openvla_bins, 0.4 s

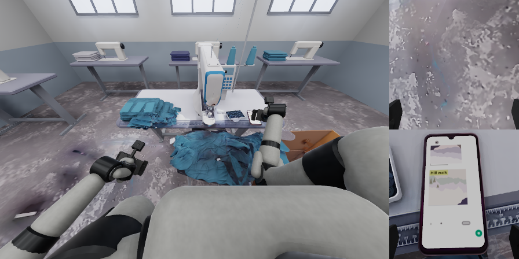R 426 -81 715, 14 -2 99, 98 14 -14, 89. L -306 169 564, -19 19 96, 91 41 9, 89. Base. Camera 520, 0 -70 -71

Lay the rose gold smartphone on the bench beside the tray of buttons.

129 124 126 130 129 126 255 128 128 128 128 128 128 252 128 128 128
